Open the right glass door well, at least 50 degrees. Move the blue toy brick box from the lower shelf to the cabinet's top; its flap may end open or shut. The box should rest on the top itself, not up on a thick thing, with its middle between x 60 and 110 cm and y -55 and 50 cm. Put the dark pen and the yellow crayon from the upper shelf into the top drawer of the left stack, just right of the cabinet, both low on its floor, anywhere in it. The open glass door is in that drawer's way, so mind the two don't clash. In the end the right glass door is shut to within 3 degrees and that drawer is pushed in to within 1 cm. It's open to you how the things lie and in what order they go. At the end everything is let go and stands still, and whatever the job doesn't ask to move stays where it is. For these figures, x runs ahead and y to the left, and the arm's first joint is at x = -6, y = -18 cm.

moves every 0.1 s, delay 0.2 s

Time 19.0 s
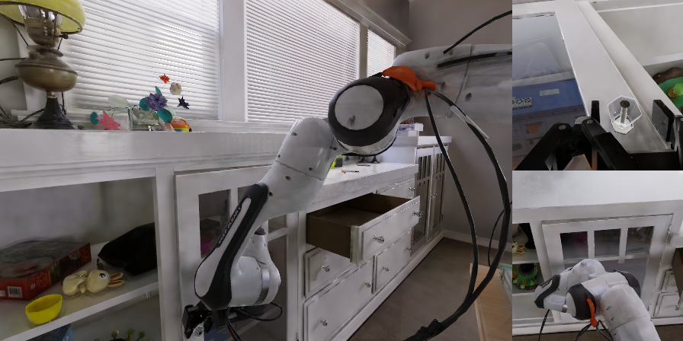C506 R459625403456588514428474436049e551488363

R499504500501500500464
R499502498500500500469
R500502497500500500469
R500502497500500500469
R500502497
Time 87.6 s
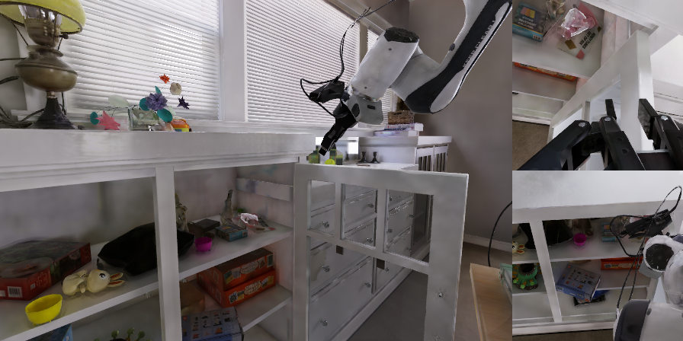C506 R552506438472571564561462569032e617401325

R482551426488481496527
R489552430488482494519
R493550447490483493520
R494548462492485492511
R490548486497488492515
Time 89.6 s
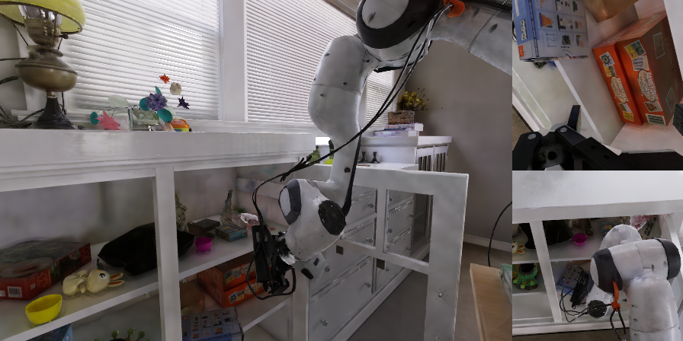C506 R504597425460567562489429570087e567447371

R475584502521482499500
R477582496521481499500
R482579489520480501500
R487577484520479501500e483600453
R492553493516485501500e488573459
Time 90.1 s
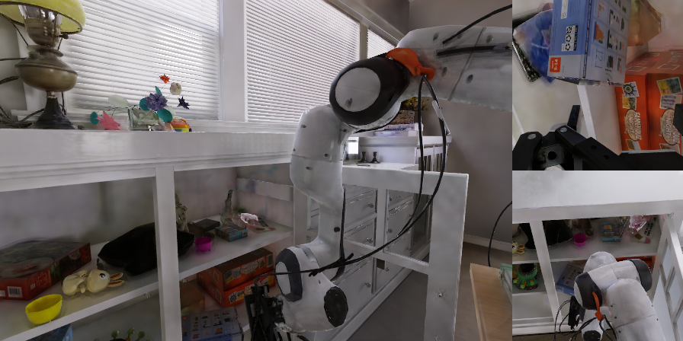C506 R495628419448554566476416549087e555479368

R491529502511489501500
R489507510507494502500
R491494518504498502500
R495490521503500502500
R499492519
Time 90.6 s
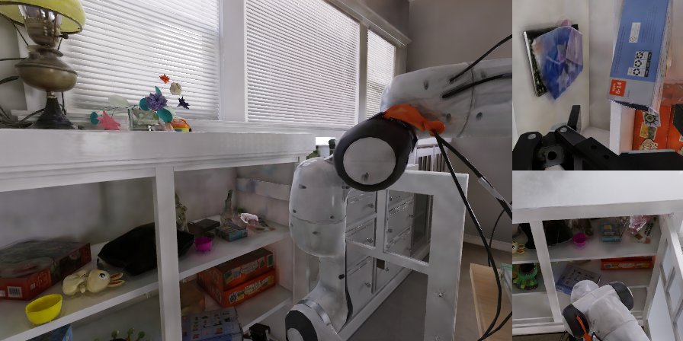C506 R493647412438545564469411533087e551501357

R501495513
R502498505
hold
R500501497
R501501497
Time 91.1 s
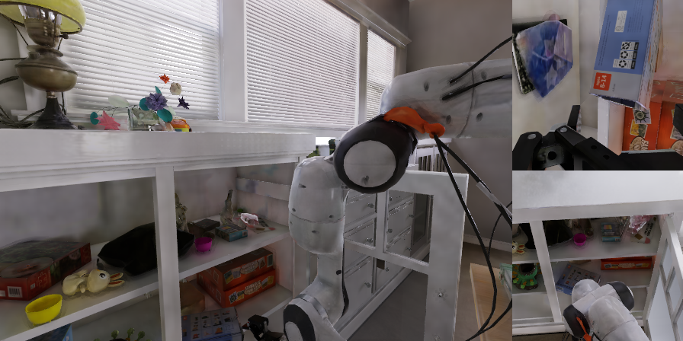C506 R492644417437542565471409530087e551501357

R502501499
R503501500
R503501500
R502501500
hold
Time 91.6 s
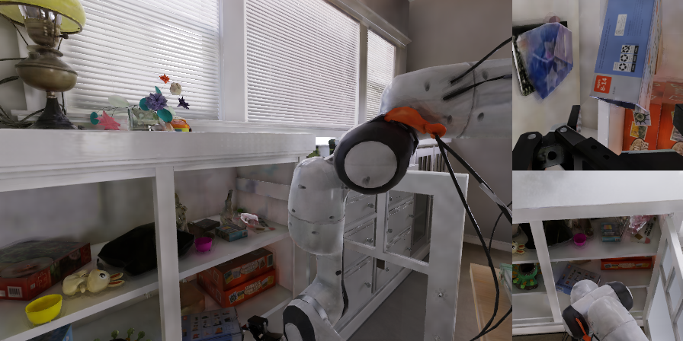C506 R492645417437542565471409530087e551501357

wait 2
R493503507
R486506514
R479509520e504522493
R476511524e505528491
R480511518
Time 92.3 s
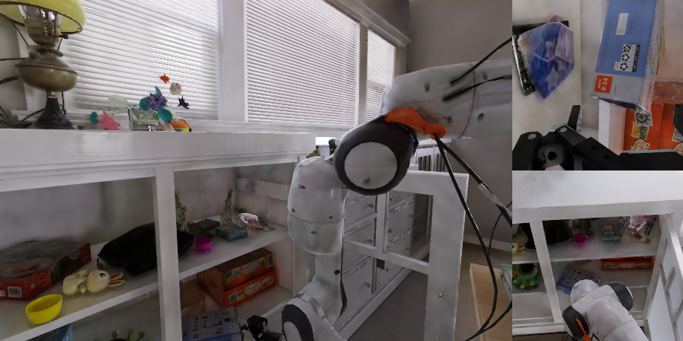C506 R491645418437543565470410531087e551502357

R480512512
R483514510
R487512509e507525493
R489511510e507524494
R489510509
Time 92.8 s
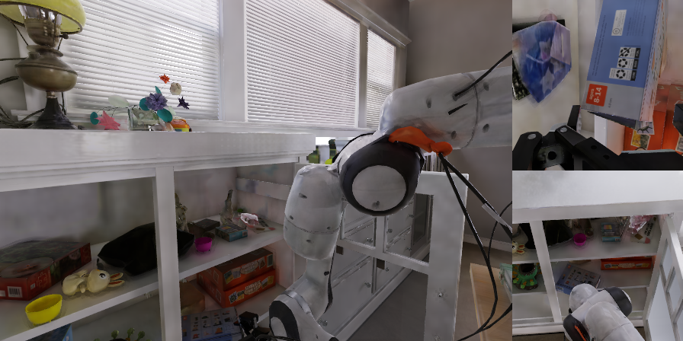C506 R485647424438543565470410532087e552508355

R488509506
R489509507
R491509508
R492509509
R493508509
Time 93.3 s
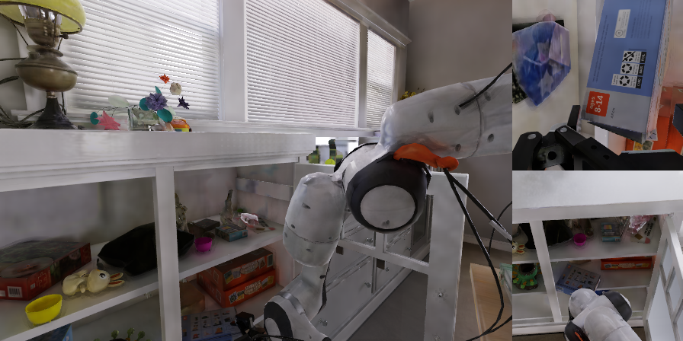C506 R482649426437543565470410532087e554514355

R494506509
R497504508
R497502507
R497502504
R496502502
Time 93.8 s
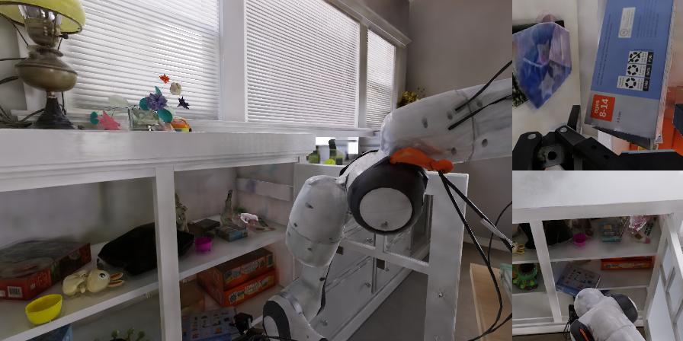C506 R481651428438543565472410533087e557516357

R498502502
R499502503
R500501502
hold
hold
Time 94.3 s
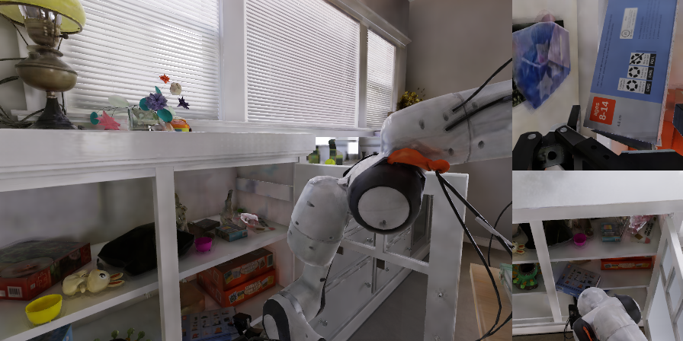C506 R480651429437543565471410531087e558517359

hold
hold
hold
hold
hold
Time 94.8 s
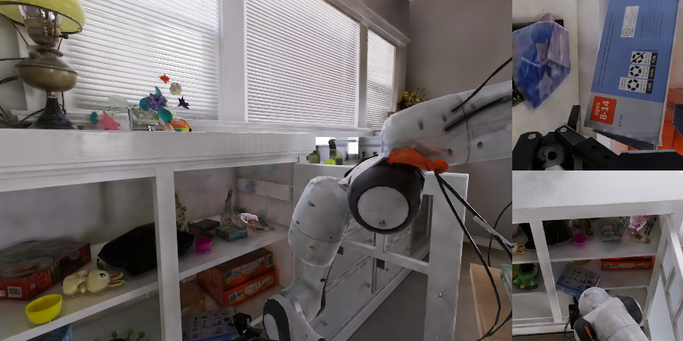C506 R480651429437543565471410531087e559518360

R500499499500500500460
R500499499500500500460
R500499499500500500460
R500499500500500500460
R500499500500500500460
R500499500500500500460
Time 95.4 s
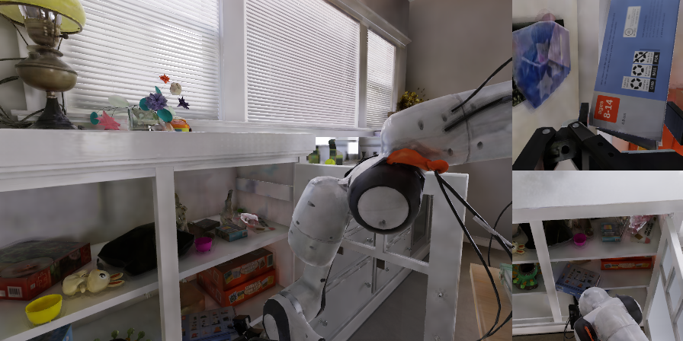C506 R480651429437543565471410531073e559518360

R500499500500500500460
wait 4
R504492499502501502490
R507486499505502504490
R511479498507503507490
R515475499508504508490e482482480
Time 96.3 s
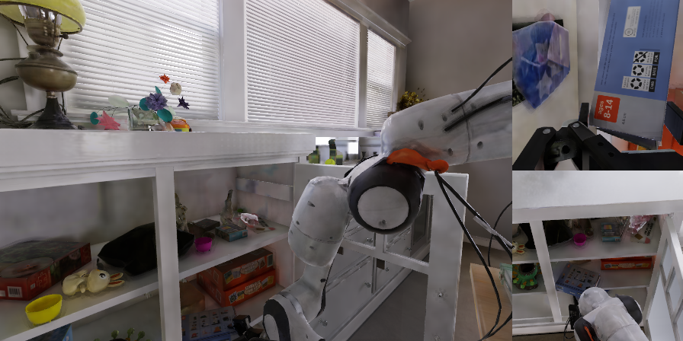C506 R480651429437542565471409530072e558517359

R520472500508505509460e480481477
R521468500508504509460
R524466500508504510460
R528465502508504510460
R531465503508505510460
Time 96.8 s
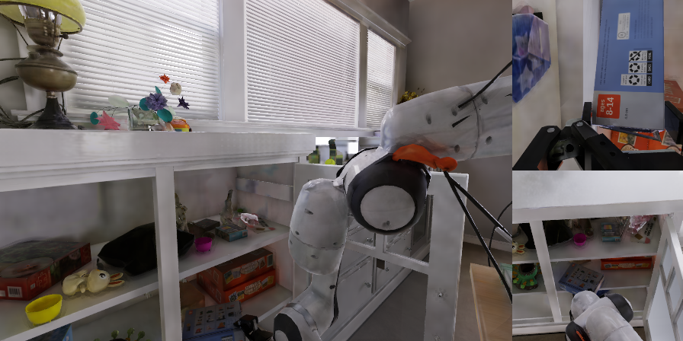C506 R485646427436530571479405521067e554514354

R533465503508504510460
R524471503506503508490
R514478503503502506490
R506483504501502504490
R502485505501502504490
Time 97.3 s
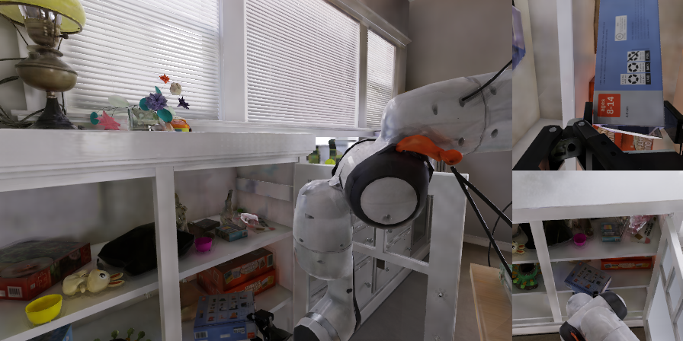C506 R495638426436518574487402512065e551511351

R501486505501502504490
R501488505501502504490
R501491504500502503490
R501494502
R501497501
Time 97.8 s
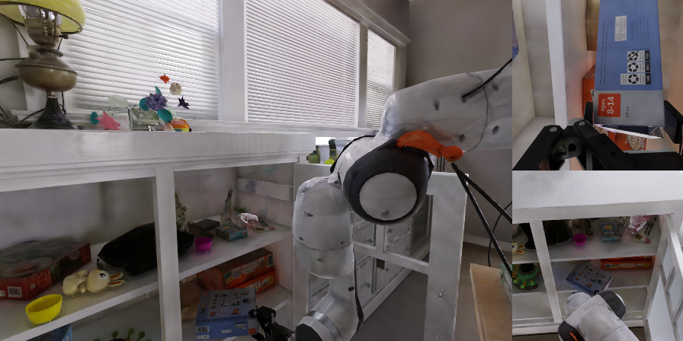C506 R496635427436515576490401511065e550509350

hold
hold
hold
hold
hold
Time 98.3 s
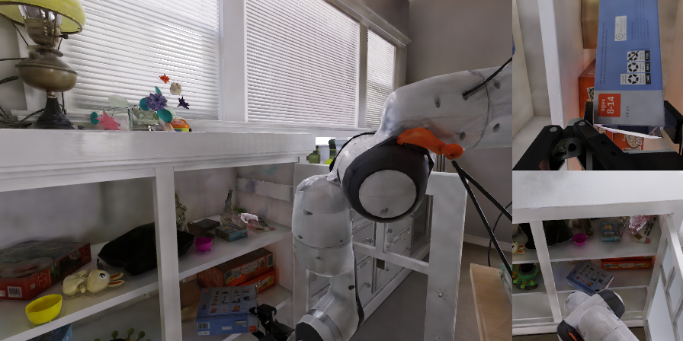C506 R496634427437515576491401512065e549507349

R505486481498503498490
R511471463495507497490
R515457445493510495490
R517447434491511494490
R519441431490512493490
R522438432490512492490
R524437437491511492490
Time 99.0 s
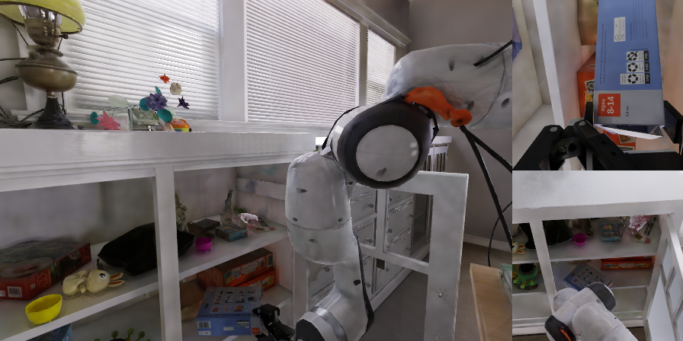C506 R499625413445521581491402519064e545493343

R523437441492510491490
R521435446493509492490
R518433450494508493490
R514430455495506494490e525420482
R511427459496505495490e531422481
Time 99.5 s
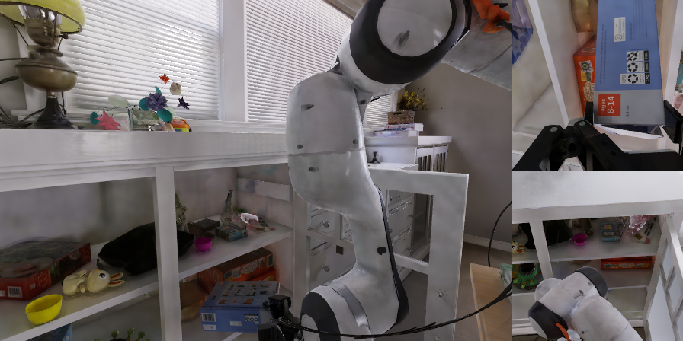C506 R507604391459531586490405529064e545464335

R508424464498503496490
R505421466499502497490
R503419470500501498490
R502416473501500498490
R501414474502499499490
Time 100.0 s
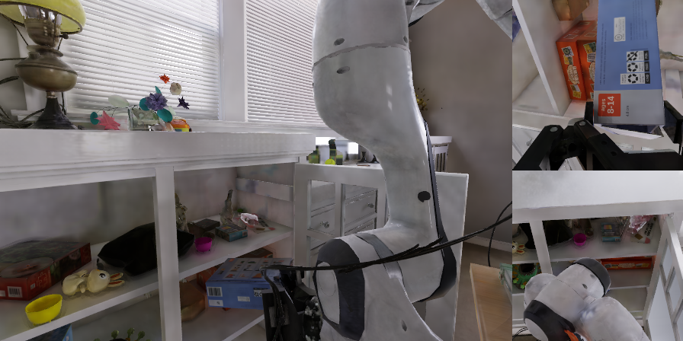C506 R513578377466532589490405530064e554439328

R501412474503499499490
R500410474503499499490
R499409474504499500490
R497408476504498500490
R496407478505498500490
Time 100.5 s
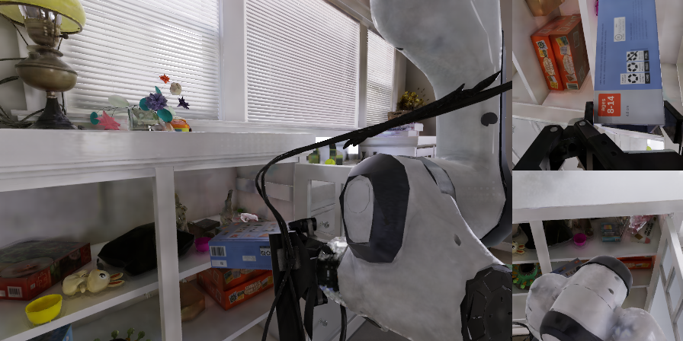C506 R517550368469529591492404527064e574418323

R494406482505498500490
R493405485505498501490
R491405488505498501490
R490404490505498500490
R488403493505498500490
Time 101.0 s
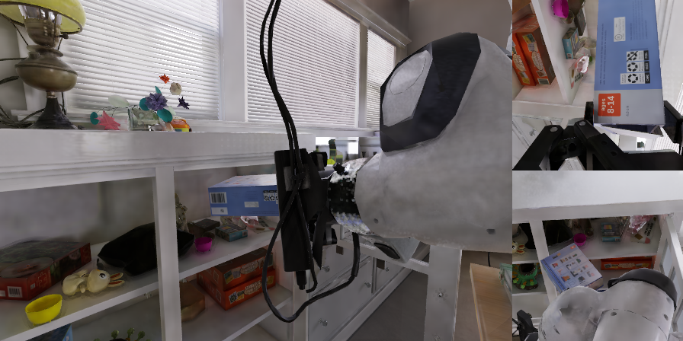C506 R518520363470523593494403522064e600404320

R487402495505498500490
R486402497505498500490
R485403498505498500490
R480409501504498501490
R476415504504499501490
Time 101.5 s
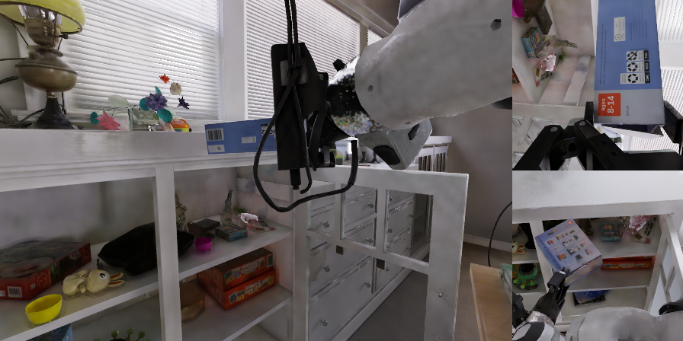C506 R518489363471517594496402517064e626401320

R469429510
R463439515
R454454522501499499490
R446464528501499500490
R435480533499498500490
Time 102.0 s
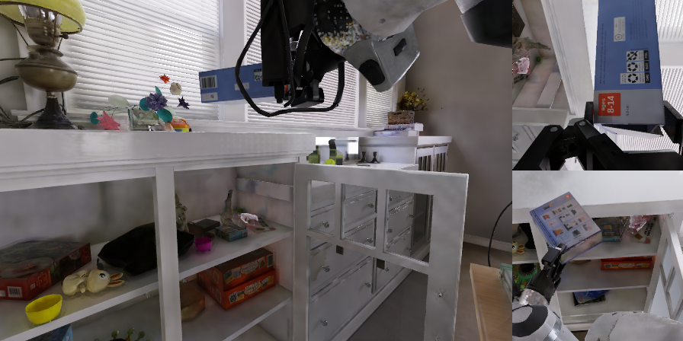C506 R514467366472514595499401514064e637402321

R426493537498497499490
R419502541498497499490
R416507544498497500490
R414510545497497501490
R414511545497497502490
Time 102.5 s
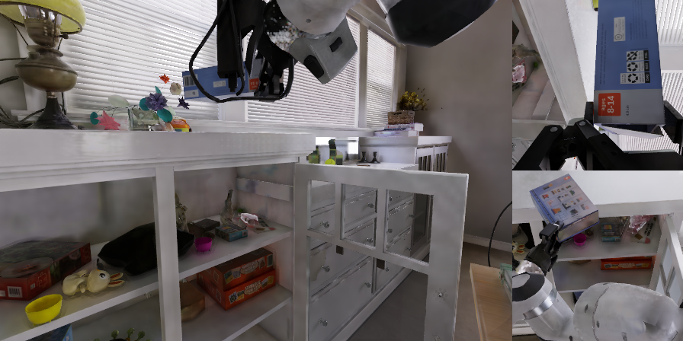C506 R501465379474517595499401517064e625401322

R414511545497497503490
R414510546497497503490
R428511536498497502490
R443512526500497502490
R456513517501496502490
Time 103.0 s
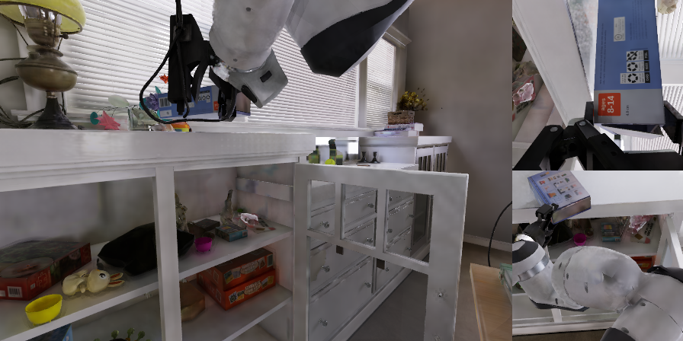C506 R480473394475522594500403523064e604403326

R463513512501495502490
R468508509501495502490
R471504509501495502490
R473502507501495501490
R474503506501495501490
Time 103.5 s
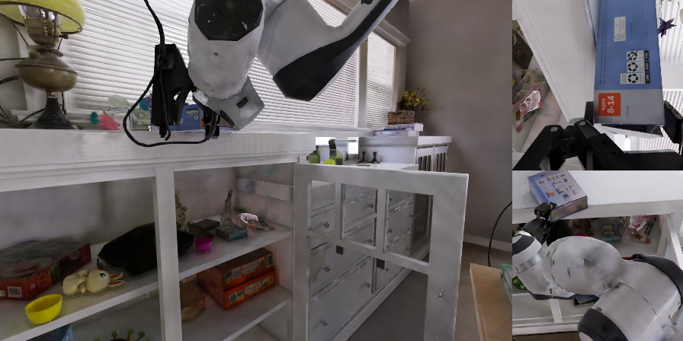C506 R474481399476522594501403523064e593407329

R475502505501495500490
R476501505501495500490
R476501505500495499490
R476500505500495499490
R476500505500496499490
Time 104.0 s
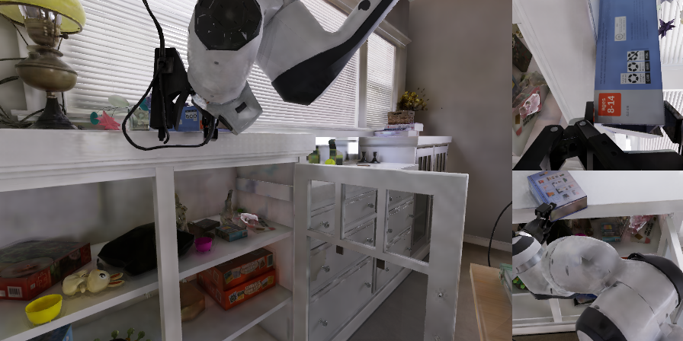C506 R473482399475521595503403523064e591407329

R476500505500496499490
R478500504500496499490
R484500503500497499490
R490500501
R496500500
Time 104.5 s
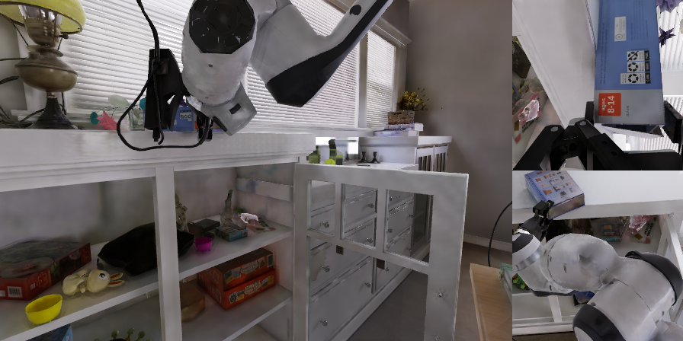C506 R469482400473521594503403522063e589408330

hold
R501500498
R502500497
R502500497
R502500497
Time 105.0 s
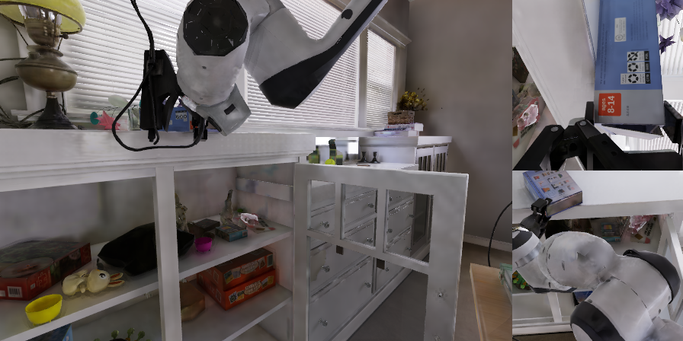C506 R466482401472521594502403522063e588409330

R503500497
R503500497
R503500497
R503500497
R503500497500499499524
R503501498500500499524
R503501498500500500524
R504500499500500501518
R504497503500501502509
R504494505
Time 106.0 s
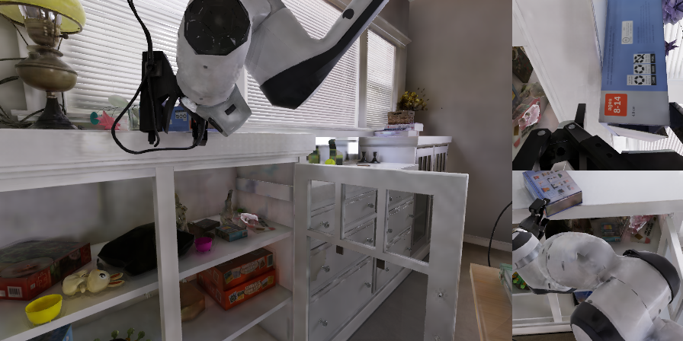C506 R466483399471522593499403523082e588409330

R503494505
R502496503
R501499501
hold
hold
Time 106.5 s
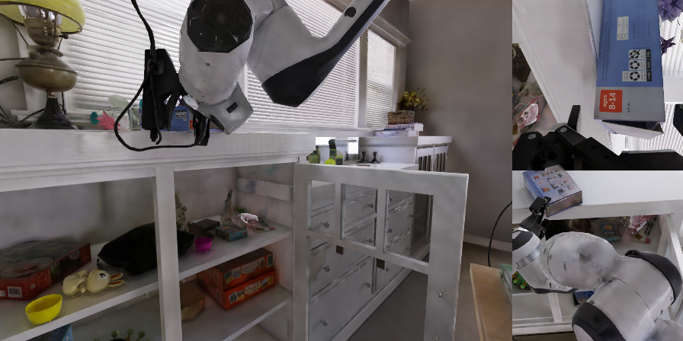C506 R467482400471522593500403523087e589408330

hold
hold
R504496484
R509492468
R515488453
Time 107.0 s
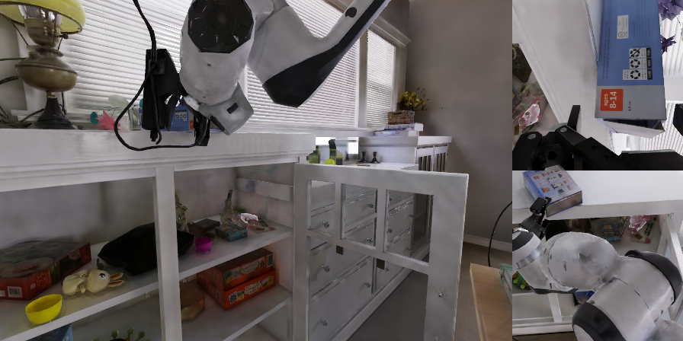C506 R467482400471522593501403523087e589408330

R520485444
R548489481495513508490
R574495521488524515490
R595501550484533522482
R604504560483537526490
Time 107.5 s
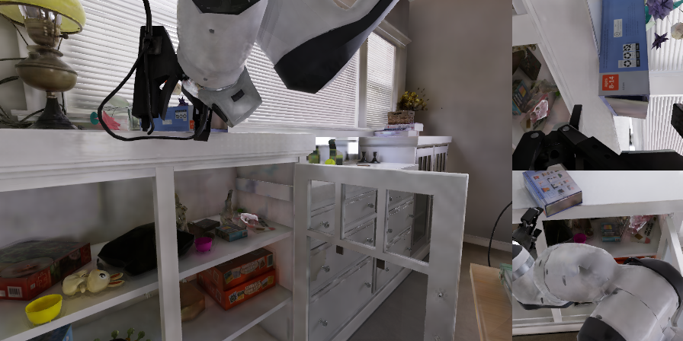C506 R473480387474524594507404527081e595406327

R608507553485539528482
R608509542486539529490
R606511530488540529481
R605513522489541529490
R604514519489543529481
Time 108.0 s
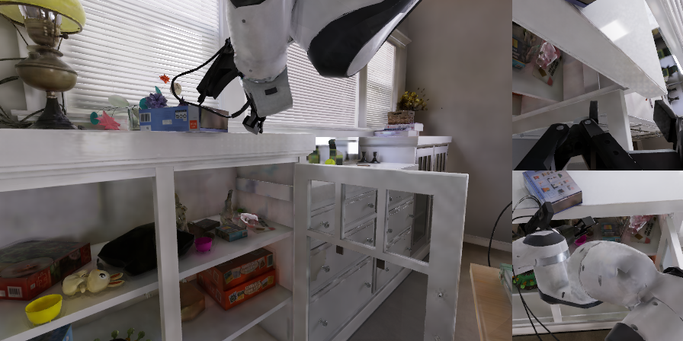C506 R511484408508541591553421531056e610402328

R602515518489545529490
R599516518488547529483
R595517518488548530491
R590518518487549531485
R585518518486550532492
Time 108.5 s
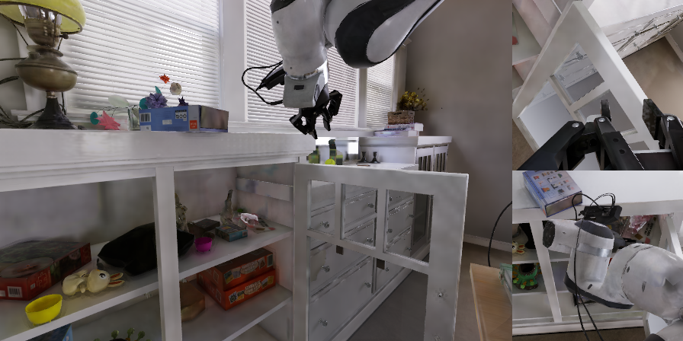C506 R549491418536563569587451499033e625401327

R578518519485550534486
R574518520486551536493
R569516520487552537488
R565513519489552537493
R563509519490553537488
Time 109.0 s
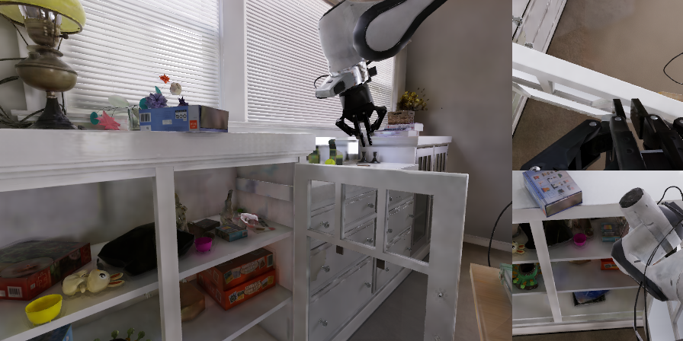C506 R584499425538589526582482445013e638402326

R561506520492554536493e520505490
R538519514495538525495e507502497
R516533509499521514500
R496547503500509505500
R487556499500503501500
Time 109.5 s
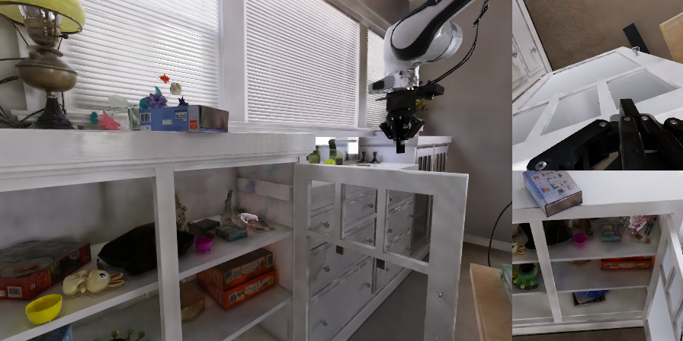C506 R608506430503600500537499407000e647404324

R485545498
R485531497
R484514496
R482503495
R484498496
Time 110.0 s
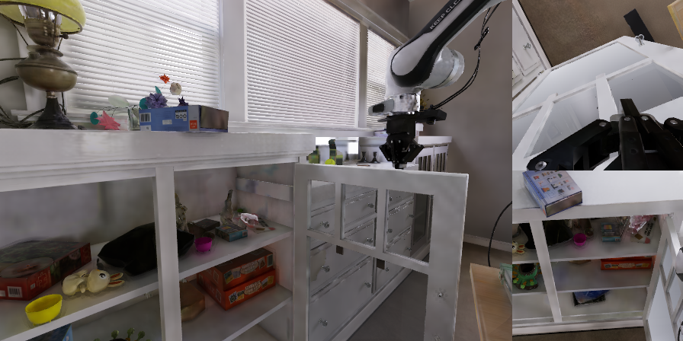C506 R605523426501600499533498406000e643403327

R485496497
R486495497
R485495495
R480495491
R477495488
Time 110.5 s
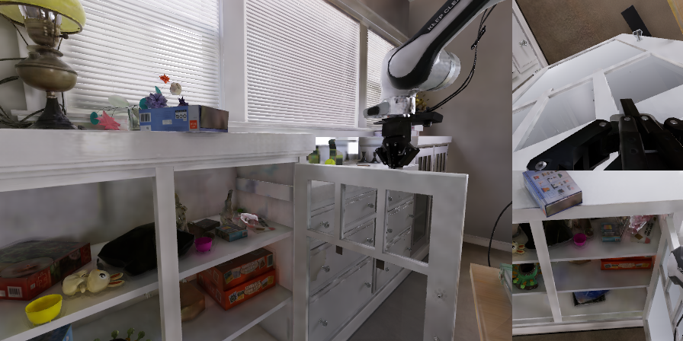C506 R600524423501600498532498405000e642403327

R468495482
R461495477
R450495473504500501500
R442496470505500502500
R437496471508499502500
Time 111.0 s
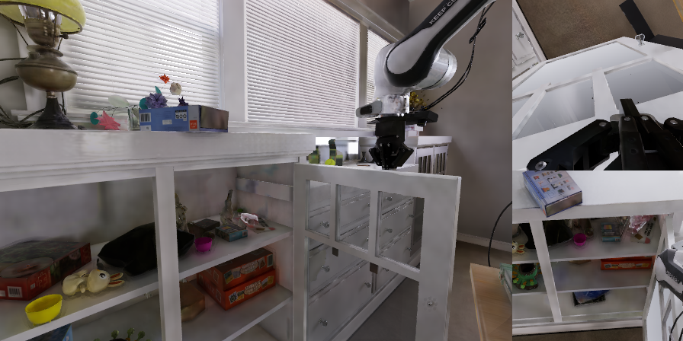C506 R591524416502600498532498405000e643403326

R435497473510499503500
R434498477513499503500
R434498481515498503500
R434499487517498503500
R433500492518498503500
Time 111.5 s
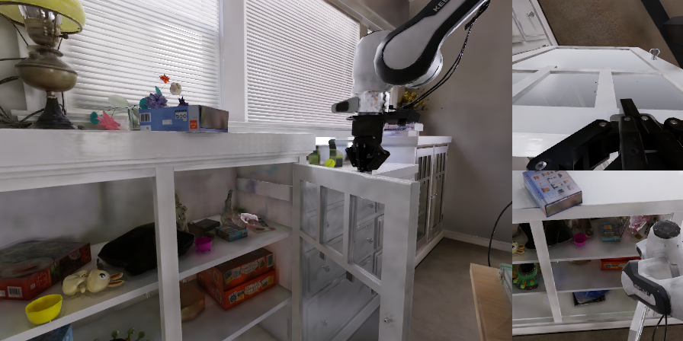C506 R568524405499600509533509406000e641403324

R431502499520498503500
R429504503521497503500
R427505508523497503500
R426505514524497503500
R424506520525497503500
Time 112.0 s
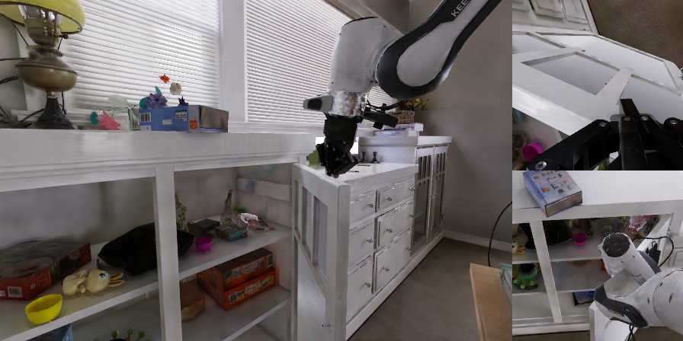C506 R545523400494594534534534412000e632401324

R421506523525497504500
R419507528526497505500
R419507532528498505500
R420506537530498505500
R419506540532498506500
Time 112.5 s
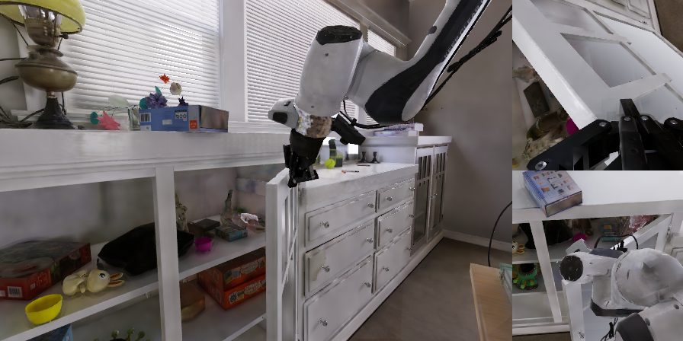C506 R522524404487577562535562430000e613402330

R419506542533497506500
R420506544535497507500
R429507542531497506500
R437507538527498506500
R450507532518499504500
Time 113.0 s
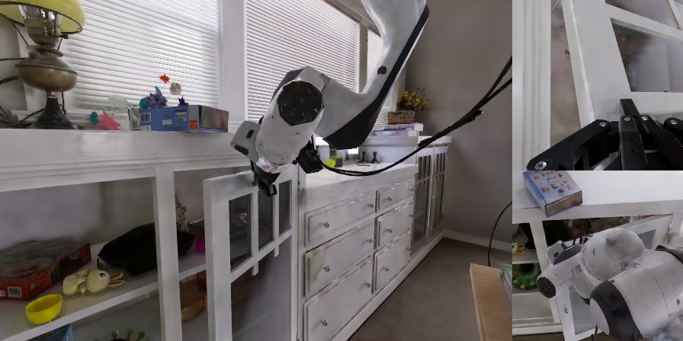C506 R499524417481545587532587462000e591409340

R460505527511499502500
R469502522507500501500
R475499520505500501500
R480498516504500500500
R483499513504500500500
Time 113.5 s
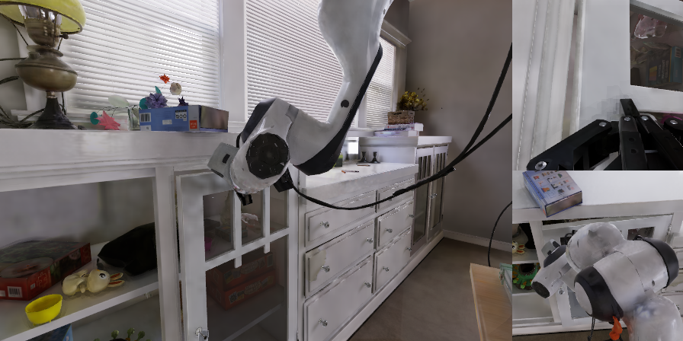C506 R486527426478529593529593478000e577419347

R485501511503499499500
R486502510503499499500
R488502508503499498500
R489502507503499498500
R490502506503499498500
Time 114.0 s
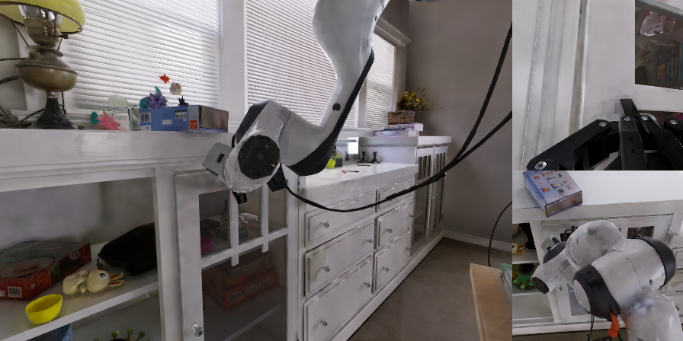C506 R483526429478528593528594478000e575420348

R491501506503499498500
R491501505503499498500
R492500505503499498500
R494500503
R497500501
